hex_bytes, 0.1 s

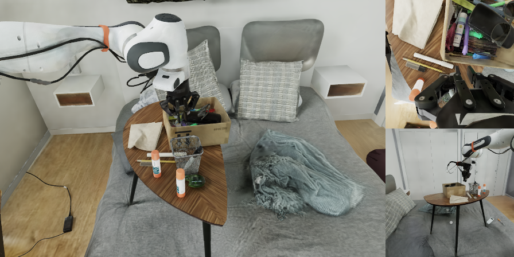R -37 500 767, 7 99 13, 93 -12 36, 22. Camera 652, 0 58 82, 100 0 0

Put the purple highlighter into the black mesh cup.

81280981080382282AC04
